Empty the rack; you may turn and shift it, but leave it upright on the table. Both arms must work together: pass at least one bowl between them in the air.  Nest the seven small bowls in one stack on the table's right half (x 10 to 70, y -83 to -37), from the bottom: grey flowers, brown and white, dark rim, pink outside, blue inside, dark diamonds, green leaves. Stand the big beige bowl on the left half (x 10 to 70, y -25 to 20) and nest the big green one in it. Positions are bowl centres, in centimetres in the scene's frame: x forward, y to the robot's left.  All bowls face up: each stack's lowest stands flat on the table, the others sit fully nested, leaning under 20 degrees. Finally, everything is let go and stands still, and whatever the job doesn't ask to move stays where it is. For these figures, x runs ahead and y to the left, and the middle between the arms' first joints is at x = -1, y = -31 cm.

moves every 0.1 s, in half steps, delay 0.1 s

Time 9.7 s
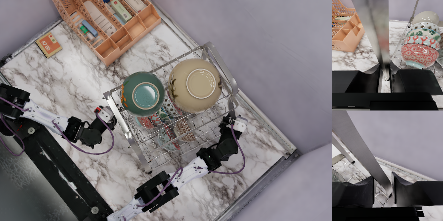C576 R566865332539513591592499461034 L453865342562512577578501437016

R498494473501512502490 L502494520501506502490
R495494464499516503490 L504492528500510500490
R492494454498518504490 L507492535500512500490
R490496443494520506490 L510492545500514500490
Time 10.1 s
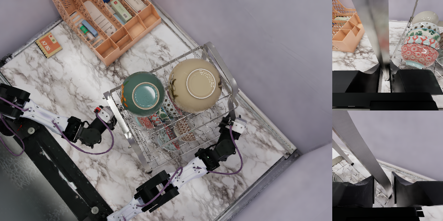C576 R567865332543509590590499457033 L453865342564512576577501436016

R489496437493522508490 L513492550502514499490
R489496433493524508490 L515492554502514499490
R486496432492524509490 L516492555502514499490
R484496433492522509490 L518490554502512499490
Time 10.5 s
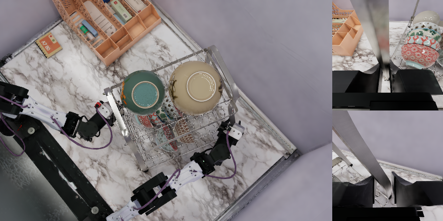C576 R567865326552508585585499448033 L454865346568513572573501431016

R481496435493522508490 L517492553502512499490
R479496436493522508490 L519492552502512499490
R500500500500500500490 L500500500500500500490
R500500500500500500490 L500500500
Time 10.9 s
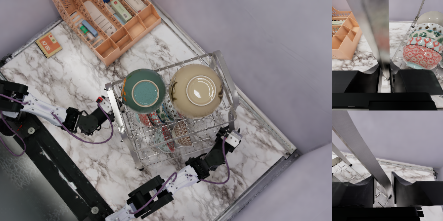C576 R566865319560509579580498439033 L456865350570514570570501429017

R500498507 L495500496
L495500499
L496500498
R499496498 L496498500
R497496495 L497498502
R497494490500502500490 L499496505
R494492485 L499494510503502501490
R491492480500504500490 L502492515
R488492472500506500490 L504492519503506501490
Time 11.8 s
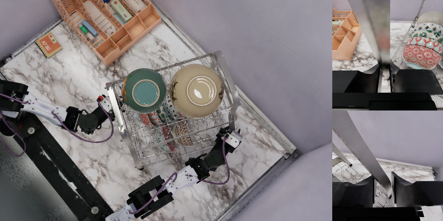C576 R566865319560508579580499440033 L456865350571514569570500429017

R486492464500508500490 L507492524500508500490
R483492459498508501490 L508492530500508500490
R481494455497508502490 L511492535502510499490
R478494455496506505490 L512492537502510499490
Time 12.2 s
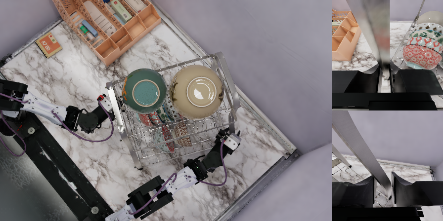C576 R566865317564506577577498436033 L457865351572515568569500427017

R477494456496506505490 L511492540502510499490
R475494457496504505490 L512492541502510499490
R473494458496504505490 L512492544502508499490
R471494459496504505490 L512490544502508496490
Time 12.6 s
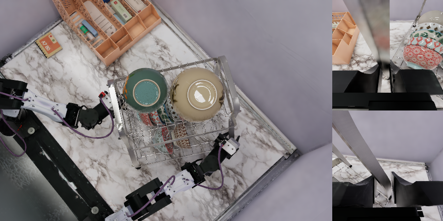C576 R566865312567506574574498433032 L458865353575516565565501424017

R470494460496502505490 L510490545502508496490
R469494463496502505490 L510490545502506496490
R467494464496502505490 L510490545502506496490
R466494466 L511490547502504496490
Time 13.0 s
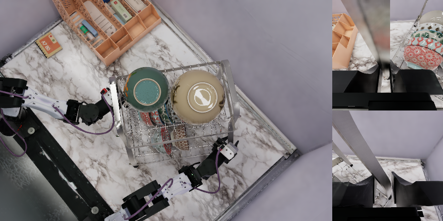C576 R564865308570507571571498429032 L460865355578516561562500421018

R464492466497500502490 L511490547502504496490
R465494467497500502490 L511490547504504495490
R463492468497500502490 L514490548504504495490
R463492468497500502490 L514490548504504495490
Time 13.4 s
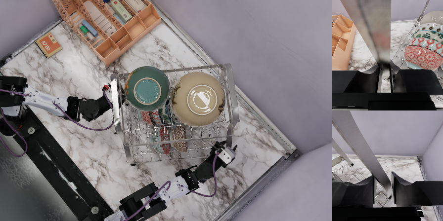C576 R563865303573507568568498427032 L462865357580517557558500419018

R461492469497500502490 L515490549504502495490
R461492469497500502490 L516490548504502495490
R462492471497500502490 L516490548504502495490
R462492471497500502490 L519490549504502495490
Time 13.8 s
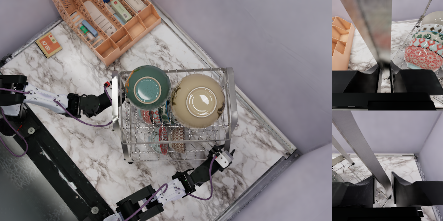C576 R561865299576508565565499424032 L463865359582517554555500416018

R462492471498500501490 L520490551504502495490
R462492471498500501490 L522490550504502495490
R461492472498500501490 L524490549504502495490
R462492474497500499490 L523490547504502495490
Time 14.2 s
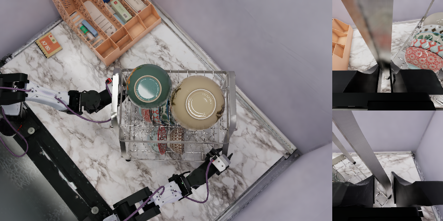C576 R558865296578508562563499422032 L465865362584517551552499415018

R461492472497500499490 L524490546505502497490
R462492474497500499490 L523490544505502497490
R460492475497500499490 L525490543504502495490
R460492475 L524490541504504495490
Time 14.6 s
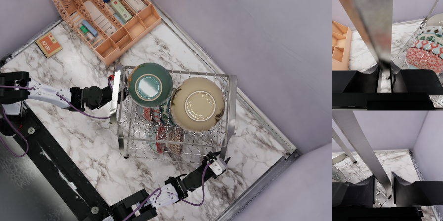C576 R556865292580508559560499420032 L467865365585517549550500413019

R460492475497500499490 L524488541504504495490
R458492476 L526490540504504495490
R458492476497500499490 L526488540504504495490
R459492477497500499490 L527490538504504495490
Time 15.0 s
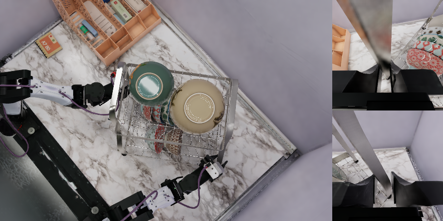C576 R553865289582509557557499418031 L470865367587517547547500412019

R460492479496500498490 L526490536504506495490
R460492479496500498490 L526490536504506495490
R466492485 L521490532503504494490
R467494487 L520492530503504494490
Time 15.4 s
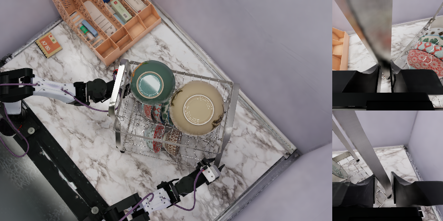C576 R550865286584509554554500416031 L472865369588518544545500411019

R467494487498498497490 L519494528503502494490
R468496489 L519494528503502494490
R467496487 L521494527503502494490
R470498488496498498490 L521496527504504495490
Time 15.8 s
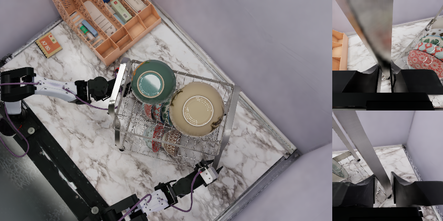C576 R549865284585509552552500415031 L474865370589517543544500410019

R468498489 L520496526504504495490
R468500489 L518498527504504495490
R472498491496496498490 L514498524
R474498494496494498490 L513498522
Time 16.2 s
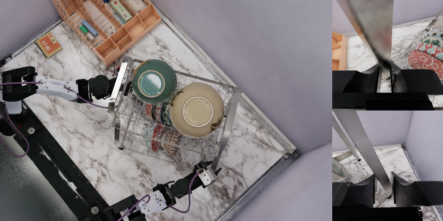C576 R548865283586508551551500414031 L475865371589517541542500409020

R476498498495494499490 L510498522
R476500495495494499490 L510498522
R475498496495494499490 L510498522
R476498495495494499490 L509498520
R478498499495494499490 L509498520
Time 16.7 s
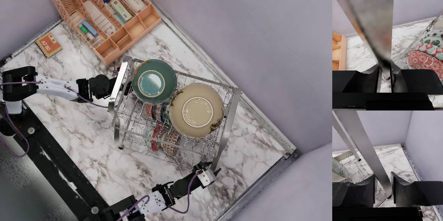C576 R547865282586508551551500414031 L475865371590517541542500409020

R484498500496494498490 L508498521
R485498502496494498490 L508498521
R487498501496494498490 L508498521
R488498503496494498490 L507498519
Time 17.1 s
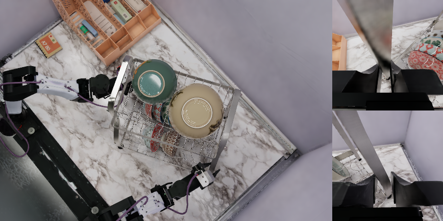C576 R546865281586509550551500414031 L476865372590517541541500409020

R489498504496494498490 L506498518
R490498503496494498490 L505498516
R494498506496494498490 L502498515
R494498506496494498490 L501498513
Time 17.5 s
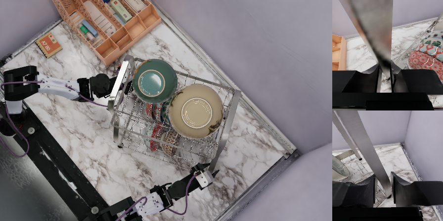C576 R545865281586509550551500414030 L476865372590516540541500409020

R495498507496494498490 L501498513
R495498507496494498490 L501498513
R497498506496494498490 L501498513
R497498506496494498490 L501498513
R495498507496496498490 L501498513
R497498506 L501498513
R497498506 L501498513
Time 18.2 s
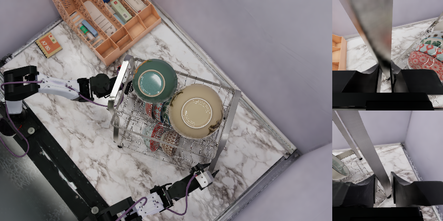C576 R545865281586509551551499414030 L476865372590516540541500409020

R497498506 L501498513
R497498506 L501498513
R497498506 L501498513
R497498506 L501498513
R499498505 L501498513
R499498505 L501498513
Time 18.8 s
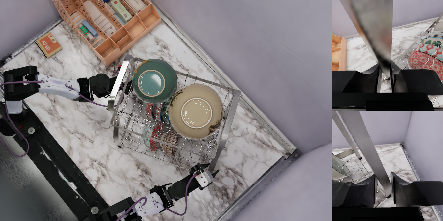C576 R545865281585509551552498414030 L476865372590516540541500409020

R495496503 L504496514
R493492500500502500490 L506492515
R489492497500504500490 L510492517502500499490
R487492494502508499490 L513490518
